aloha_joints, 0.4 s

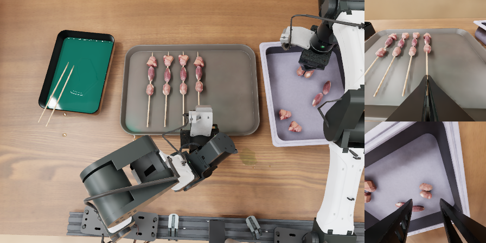R joints 3 146 140 -83 1 -72, 496 -224 80, 3 0 -100, 97 -26 3, 52. L joints -51 105 28 31 -48 -36, 309 69 37, 87 10 -49, 11 -99 -1, 2. Camera 32 53 880, 29 7 -95, 11 -99 -4
[-0.885, 1.836, 0.489, 0.545, -0.838, -0.627, 0.03, 0.060, 2.545, 2.449, -1.444, 0.015, -1.261, 0.54]

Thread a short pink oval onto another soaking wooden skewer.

[-0.885, 1.835, 0.495, 0.543, -0.834, -0.631, 0.21, 0.060, 2.545, 2.449, -1.444, 0.015, -1.261, 0.55]
